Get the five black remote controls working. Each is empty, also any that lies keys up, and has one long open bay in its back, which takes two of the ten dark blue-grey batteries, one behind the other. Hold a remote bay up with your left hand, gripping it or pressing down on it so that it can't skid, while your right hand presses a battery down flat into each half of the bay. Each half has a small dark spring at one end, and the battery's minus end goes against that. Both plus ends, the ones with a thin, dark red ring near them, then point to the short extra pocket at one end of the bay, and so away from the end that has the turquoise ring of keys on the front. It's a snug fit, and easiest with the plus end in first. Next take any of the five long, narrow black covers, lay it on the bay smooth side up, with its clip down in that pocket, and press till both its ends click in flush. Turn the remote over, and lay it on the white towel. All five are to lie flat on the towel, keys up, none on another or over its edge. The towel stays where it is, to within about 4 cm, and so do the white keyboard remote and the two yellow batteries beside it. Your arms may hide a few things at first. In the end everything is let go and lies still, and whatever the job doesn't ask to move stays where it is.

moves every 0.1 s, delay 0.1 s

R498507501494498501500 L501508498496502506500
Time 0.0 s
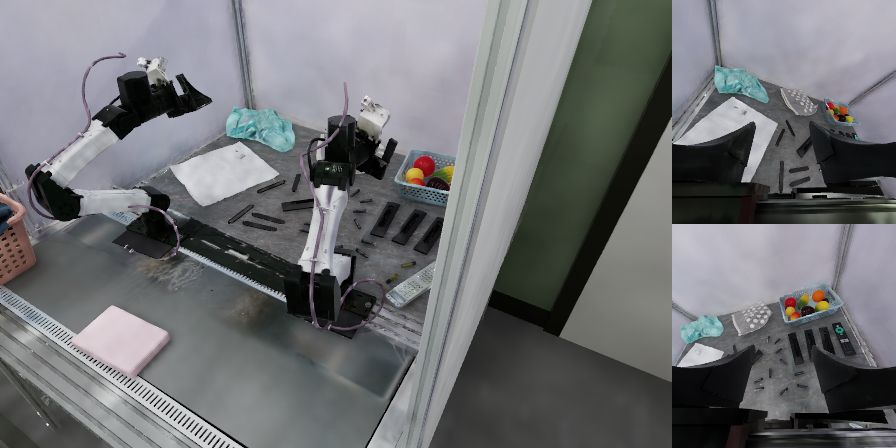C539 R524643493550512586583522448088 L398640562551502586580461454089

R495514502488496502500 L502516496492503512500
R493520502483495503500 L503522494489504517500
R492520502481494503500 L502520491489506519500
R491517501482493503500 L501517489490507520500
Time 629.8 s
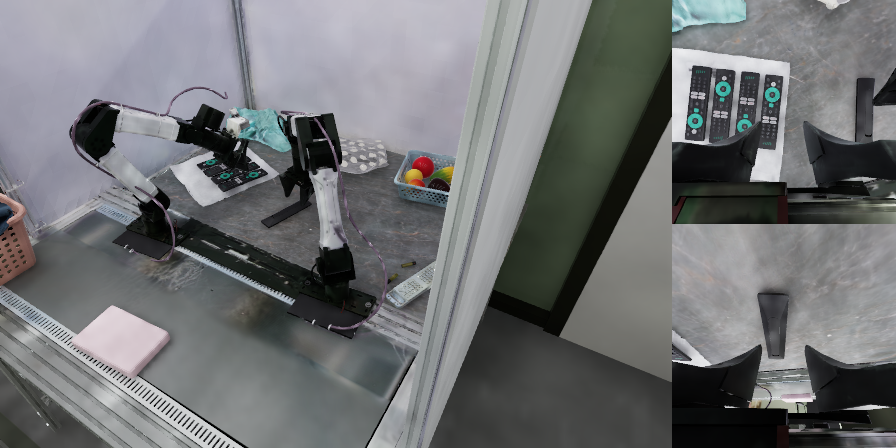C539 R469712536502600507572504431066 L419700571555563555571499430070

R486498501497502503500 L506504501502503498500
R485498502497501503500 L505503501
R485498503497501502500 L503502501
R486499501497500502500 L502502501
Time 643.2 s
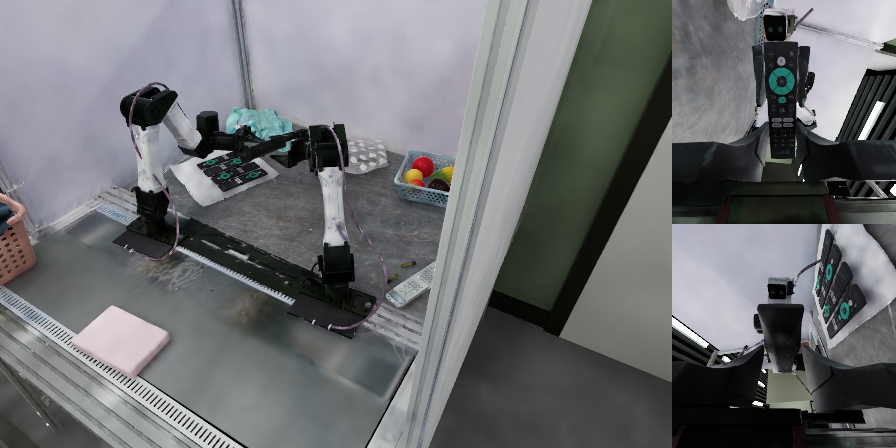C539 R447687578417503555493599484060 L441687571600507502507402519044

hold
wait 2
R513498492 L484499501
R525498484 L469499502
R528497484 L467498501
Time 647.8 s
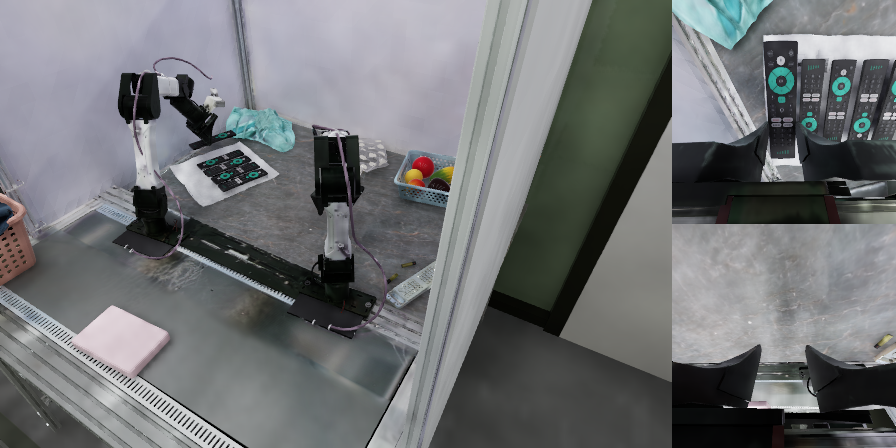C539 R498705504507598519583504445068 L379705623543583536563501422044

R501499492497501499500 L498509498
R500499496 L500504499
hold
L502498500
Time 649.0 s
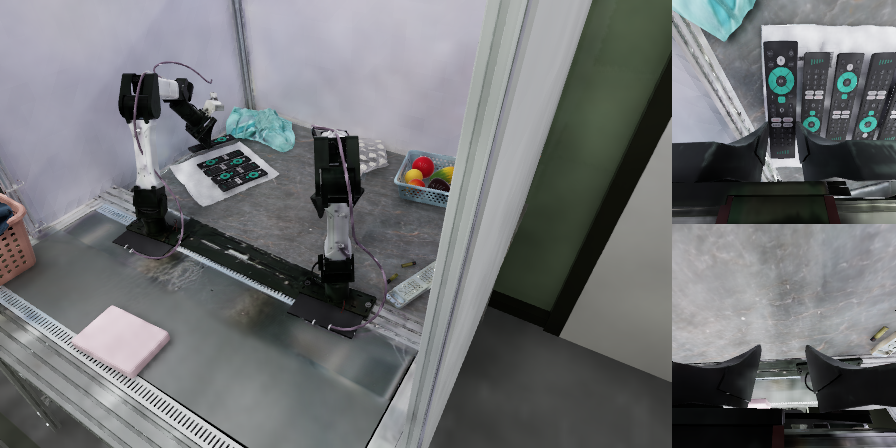C539 R498704501509598515583501444068 L377709623543583535563500422044

hold
L500498500
L500498500
L500506500
L500513499
L500517499
L500516500
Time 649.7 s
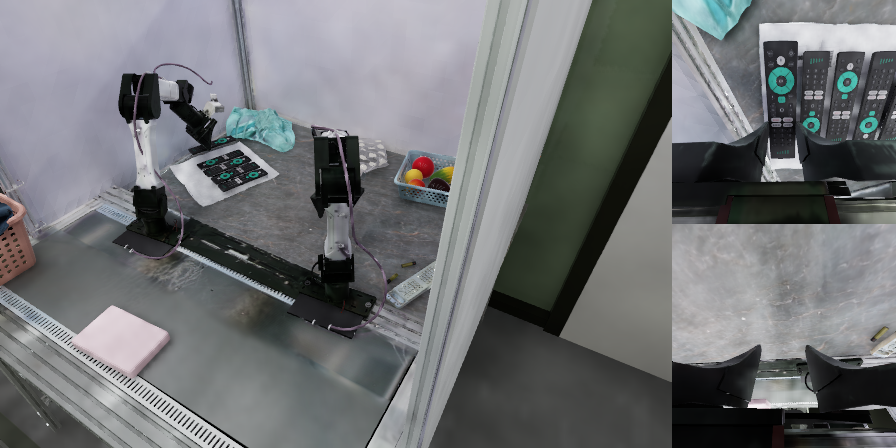C539 R498704502509598515583501444068 L378710622543583534562499422044

L500512503
L500512504
L500513503
L499514502
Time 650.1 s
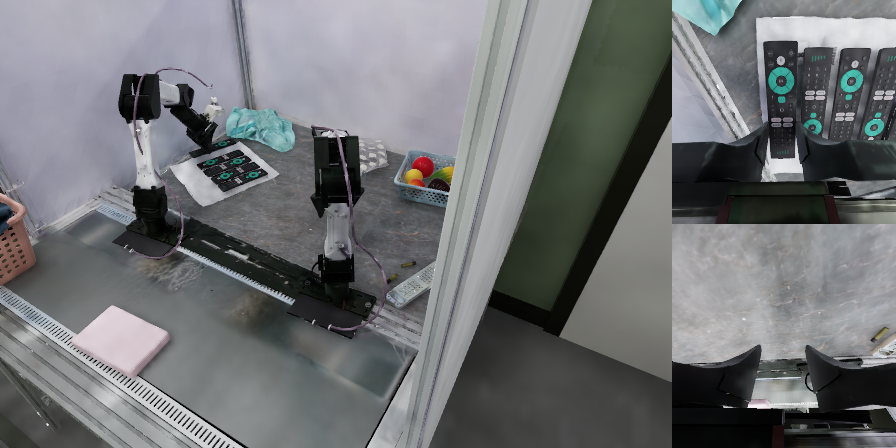C539 R498704502509598516583502444068 L378713622544583535562500422044

L499515502
L499517501
L499516501
L499514500
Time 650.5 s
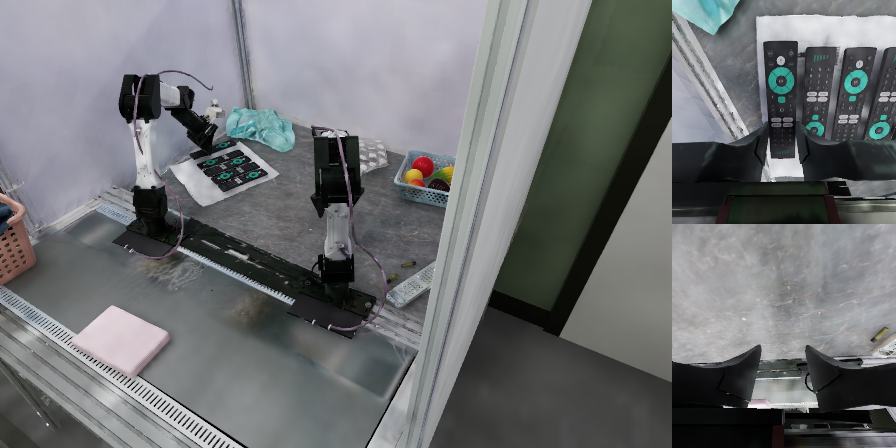C539 R498704502509598516583502444068 L378715622544583536562501422044

L499510501
L499508501
L499508500
L499508500
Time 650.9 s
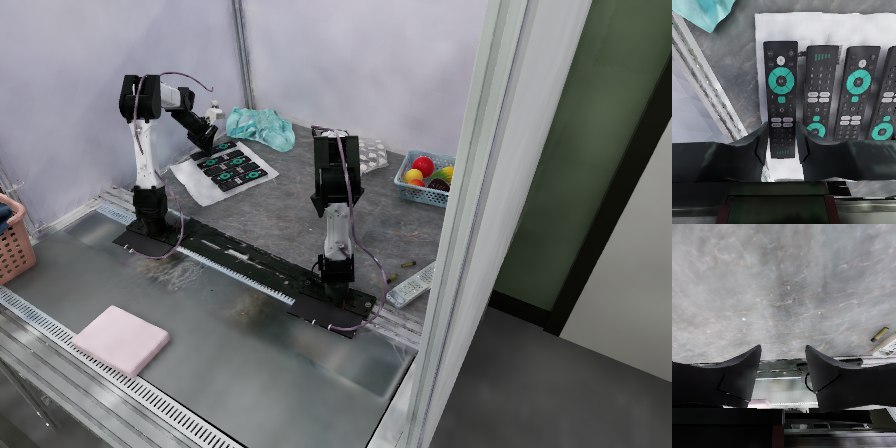C539 R498705502509598516583501444068 L378716622544583536562501422044

L499508500
L499506499
L499503499
hold
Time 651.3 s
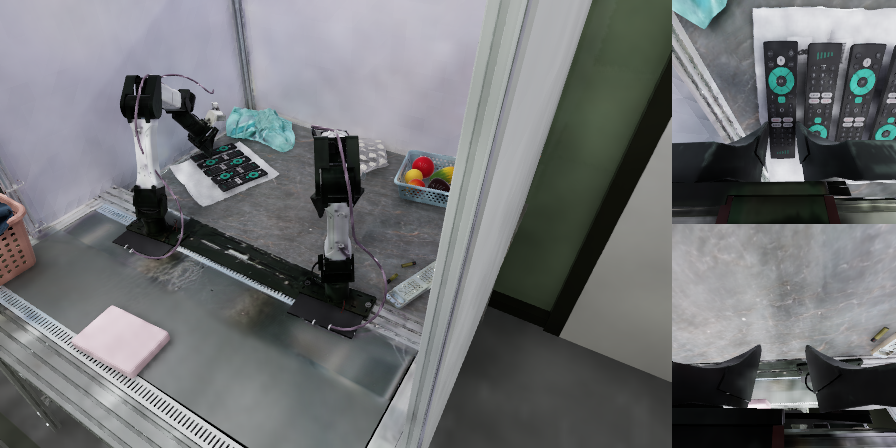C539 R498705502509598516583501444068 L378718622544583535562500422044

hold
hold
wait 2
L500499501501500500514
L500499500501500500508
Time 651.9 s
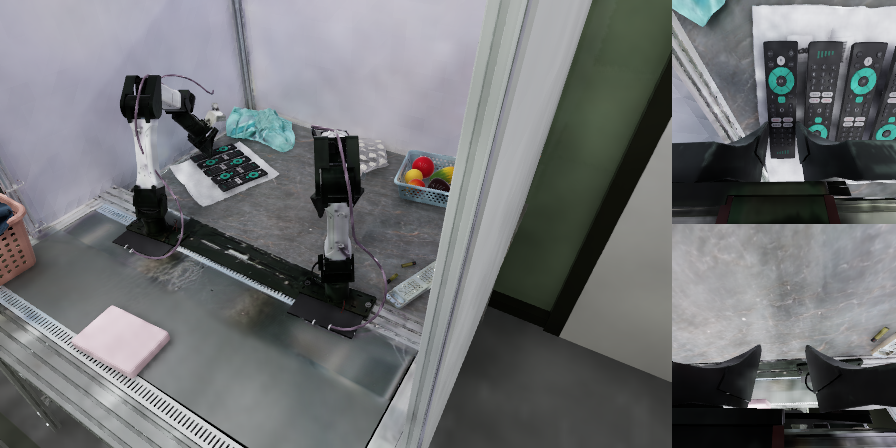C539 R498705502509598516583502444068 L377719622543583534563500422044

L500499500501500500508
hold
hold
hold
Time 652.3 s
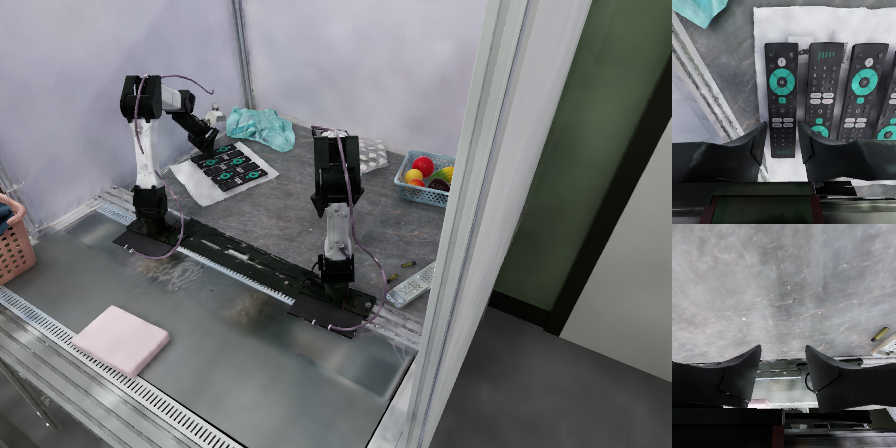C539 R498705502509598516583502444068 L378719622544583535563500422052

hold
L500490501502500500500
L500481502504500500500
L500473503506500500500
L500466504508500500500
L500461504510500500500
L500462504509500500500
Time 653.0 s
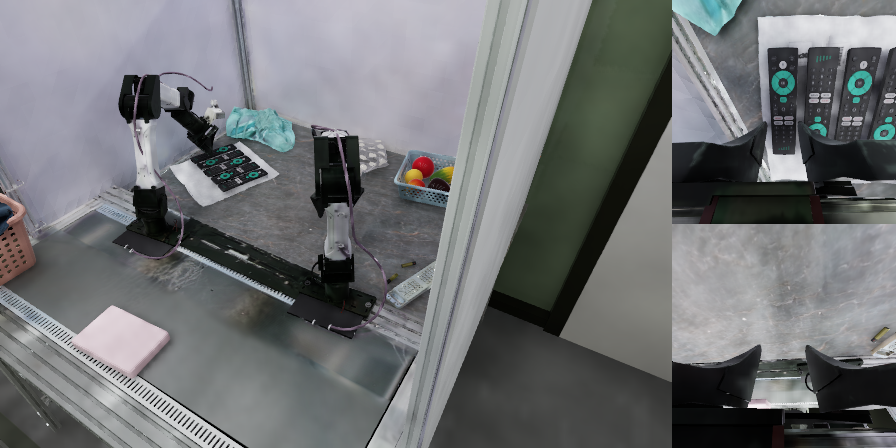C539 R498704502509598516583502444068 L378714623544581538563503422052

L499463500508500500518
L497464497506500500518
L493457483500500500514
L488450471494500500500
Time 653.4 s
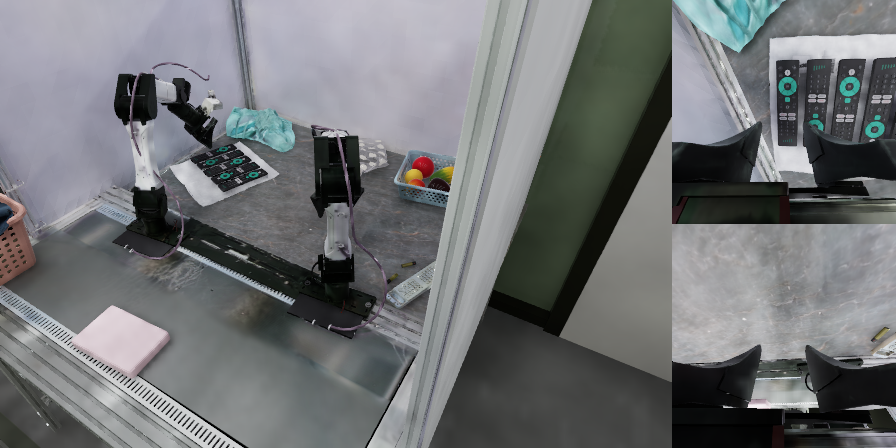C539 R498704502509598516583502444068 L377705623544578544563509423069

L485444462489500501500
L485438459488501501500
L491454466491501501500
L497473473492502500500
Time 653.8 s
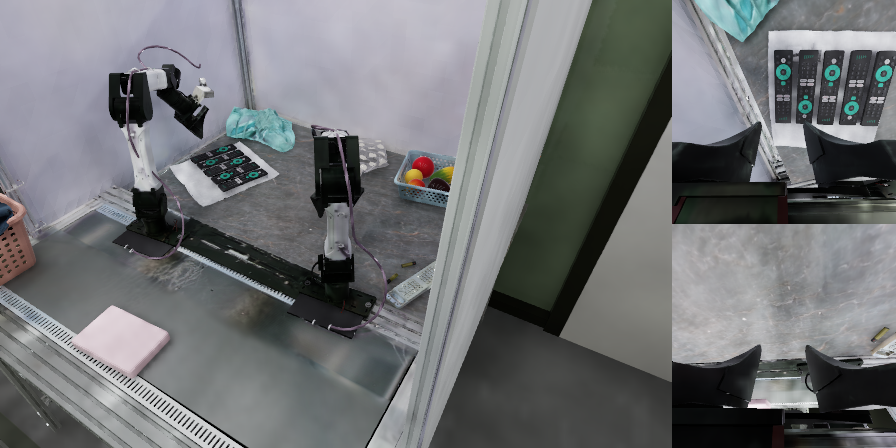C539 R498704502509598516583502444068 L372691616543581540564504423070

L500489481494502500500
L501493489496501500500
L501492496
L500491499
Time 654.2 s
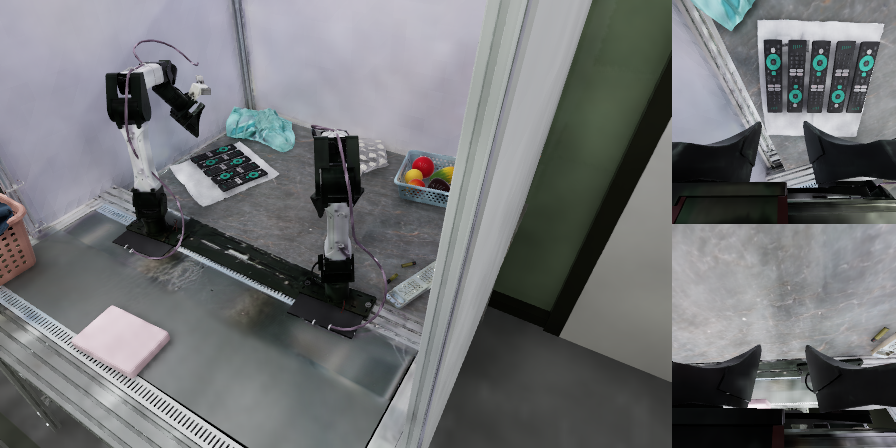C539 R498704502509598516583502444068 L372689610543584534563499423070

L500491501
L500493501
L500496501
hold
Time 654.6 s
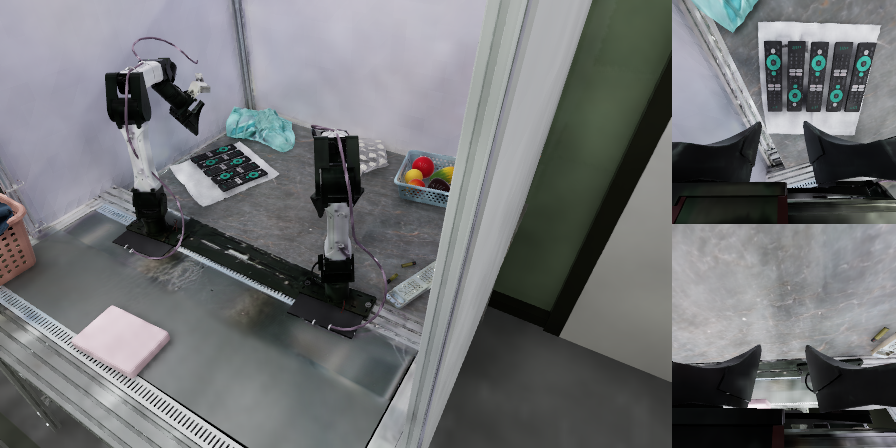C539 R498704502509598516583502444068 L372687610543583534563499422070

hold
hold
hold
hold
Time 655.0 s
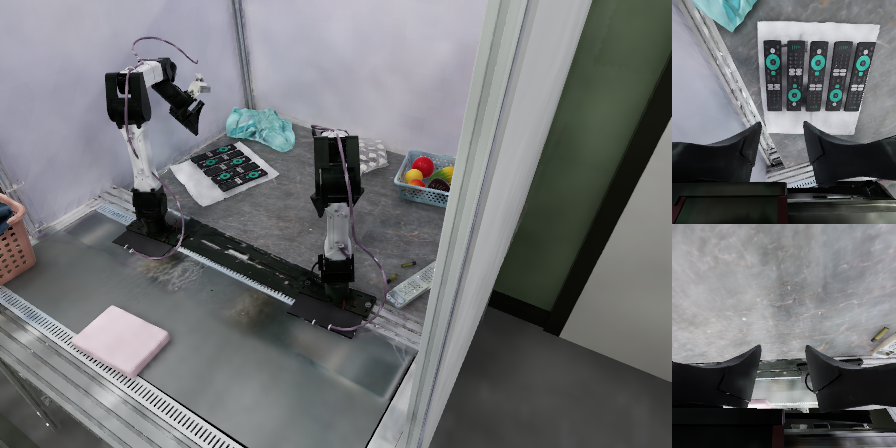C539 R498704502509598516583502444068 L372686610543584534563499422070

hold
hold
hold
hold
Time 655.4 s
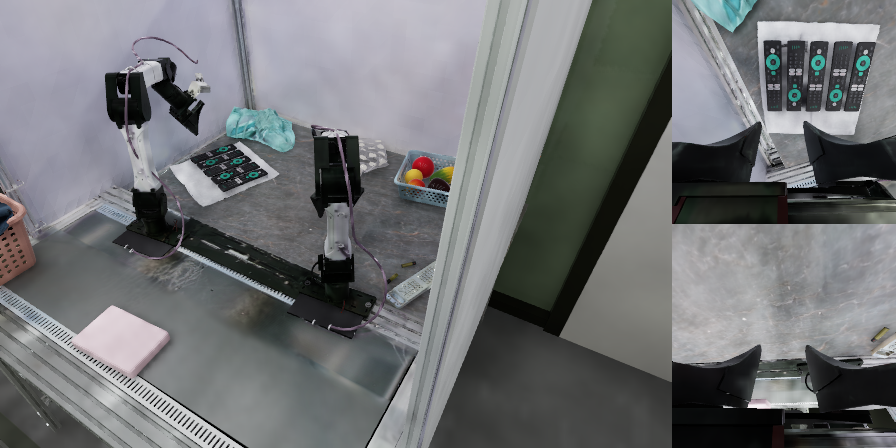C539 R498704502509598516583502444068 L372686610543584534563499422070

hold
hold
hold
hold
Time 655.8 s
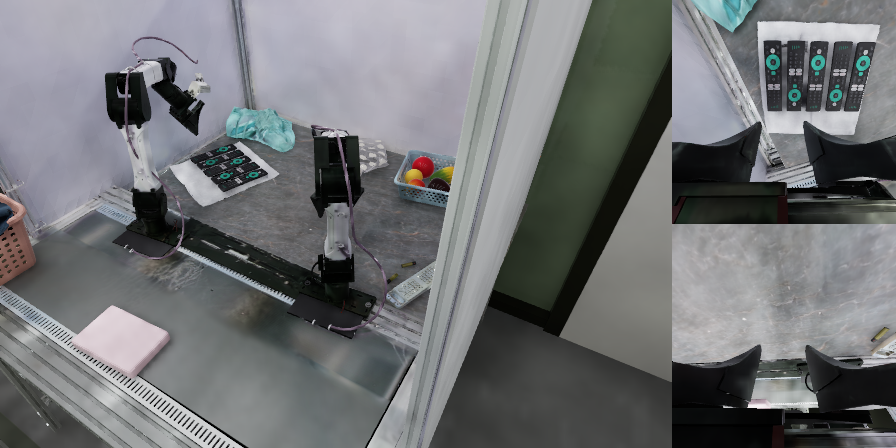C539 R498704502509598516583502444068 L372686610543584534563499422070

hold
hold
hold
hold
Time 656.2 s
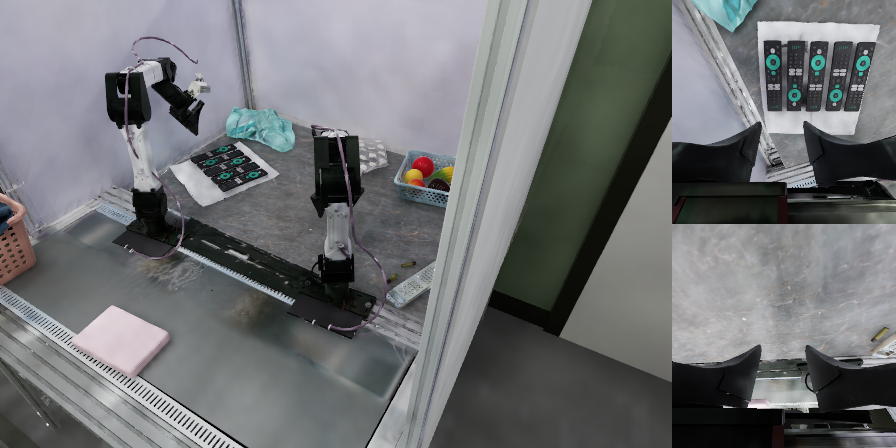C539 R498704502509598516583502444068 L372686610543584534563499422070

done
